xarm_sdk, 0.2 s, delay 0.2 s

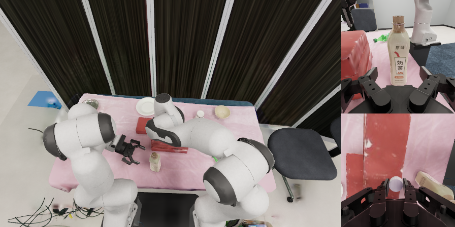R 377 49 218, -1 -1 -100, -99 -17 1, 28. L 259 166 133, -18 -92 -34, -98 19 0, 85. Camera -157 -11 1204, 57 2 -82, 8 -100 3
right.set_servo_cartesian([377.2, 48.9, 217.9, 179.6, -0.3, -80.4])
right.set_gripper_position(282)
left.set_servo_cartesian([258.9, 166.5, 133.3, 179.6, -70.0, -100.8])
left.set_gripper_position(850)

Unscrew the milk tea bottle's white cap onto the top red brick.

right.set_servo_cartesian([404.5, 46.1, 201.9, 179.7, -0.3, -91.4])
right.set_gripper_position(3)
left.set_servo_cartesian([257.7, 161.2, 132.8, 179.5, -70.1, -101.1])
left.set_gripper_position(845)
